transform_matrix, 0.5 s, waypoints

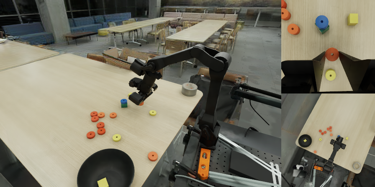R 344 -115 48, 32 -10 -94, -30 -95 0, 31. Camera 159 538 515, 23 -82 -52, -96 -27 0
matrix: 0.900 -0.298 0.318 0.344 -0.280 -0.954 -0.104 -0.115 0.334 0.004 -0.943 0.048; gripper: 0.031

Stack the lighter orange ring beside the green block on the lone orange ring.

matrix: 0.917 0.226 0.330 0.256 0.213 -0.974 0.075 0.074 0.338 0.001 -0.941 0.052; gripper: 0.000
